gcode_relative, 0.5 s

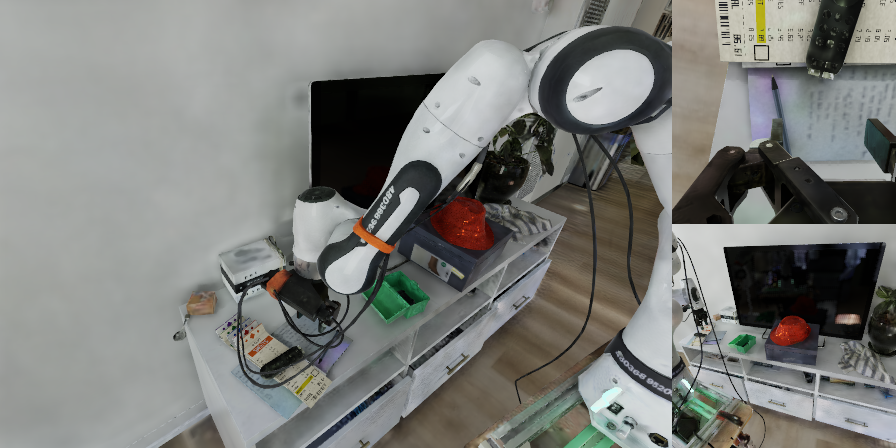R 421 -440 121, 1 -3 -100, 46 -89 3, 63. Camera 644 51 731, -42 -74 -53, -89 46 5

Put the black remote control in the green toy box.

G91 G1 X50.5 Y8.4 Z-23.7 A-0.1 B0.1 C-9.4 S61.8
